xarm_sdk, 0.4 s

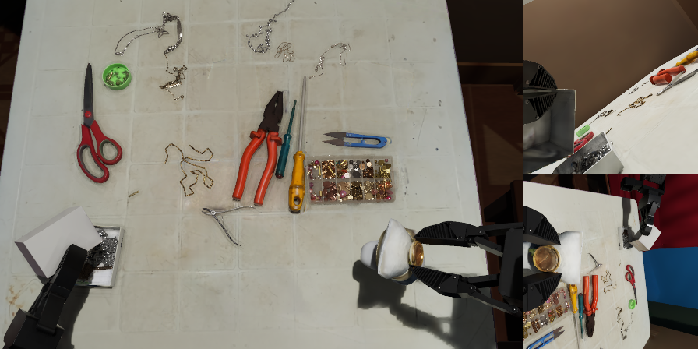R 261 -141 192, 20 84 -50, 97 -23 1, 33. L 268 334 112, 94 -34 -7, 15 58 -80, 2. Camera 155 12 877, 29 7 -95, 2 -100 -6
right.set_servo_cartesian([260.7, -140.7, 191.8, 179.3, -60.1, 77.3])
right.set_gripper_position(294)
left.set_servo_cartesian([267.6, 333.8, 112.2, -95.2, 36.8, -113.0])
left.set_gripper_position(17)

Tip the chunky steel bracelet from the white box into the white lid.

right.set_servo_cartesian([260.6, -140.9, 191.6, 179.3, -60.1, 77.3])
right.set_gripper_position(0)
left.set_servo_cartesian([289.6, 364.0, 123.4, -94.5, 26.1, -111.9])
left.set_gripper_position(0)
